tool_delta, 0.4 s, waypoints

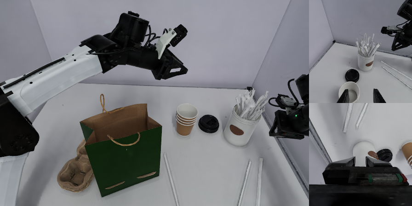R 408 479 410, -9 94 34, -99 -13 10, 19. L 90 304 514, 90 36 24, 26 0 -97, 31. Camera 676, 2 66 75, 100 -3 0

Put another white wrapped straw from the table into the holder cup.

R541471546504544528501 L500500500500500500501
